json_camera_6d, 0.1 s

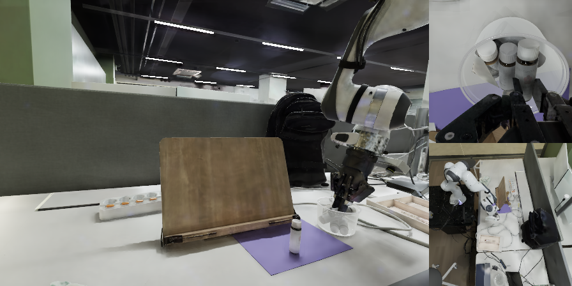R 361 182 609, -33 94 8, 17 14 -98, 20. Camera 311, 4 -99 -11
{"arm": {"position": [0.361, 0.182, 0.609], "rotation": [0.927, 0.313, 0.206, 0.169, 0.142, -0.975], "gripper": 0.020}}

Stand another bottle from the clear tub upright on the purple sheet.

{"arm": {"position": [0.349, 0.119, 0.587], "rotation": [0.953, 0.215, 0.215, 0.188, 0.141, -0.972], "gripper": 0.000}}
